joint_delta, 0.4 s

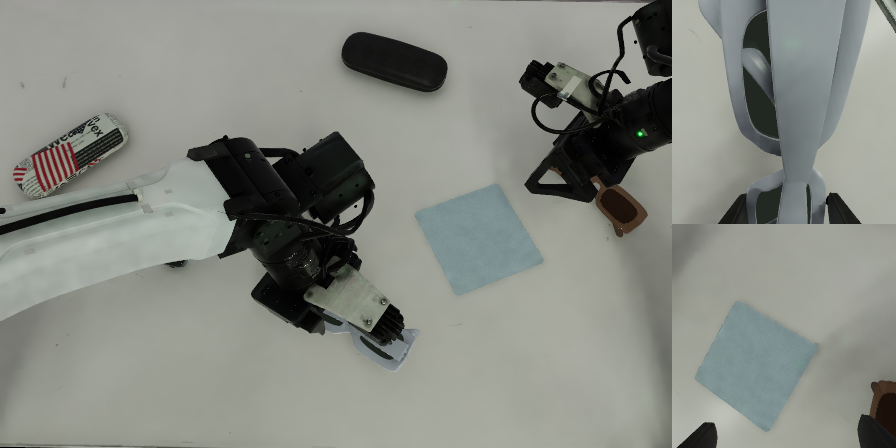R joints 11 106 80 -50 -26 -36, 376 -255 123, 14 48 -87, 78 -60 -21, 79. L joints -55 122 96 -53 17 69, 219 3 75, -14 -31 -94, -81 58 -7, 46. Camera 2 -2 712, 45 0 -89, 0 -100 0

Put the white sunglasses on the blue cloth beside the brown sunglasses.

R536421358726315502501 L578423345748687420495
